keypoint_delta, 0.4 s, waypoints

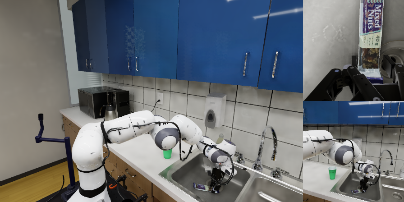R 395 791 872, -21 98 4, 19 0 98, 48. Camera 675, 0 23 97, 100 0 0

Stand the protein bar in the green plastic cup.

R500501499510501549492501456
